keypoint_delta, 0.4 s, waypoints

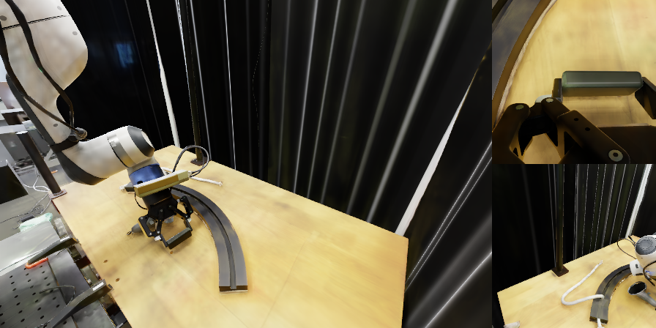R -204 448 385, 47 73 -49, -69 -5 -73, 73. Camera 480, -1 49 87, 100 3 0

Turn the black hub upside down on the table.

R535461479401549511455545571
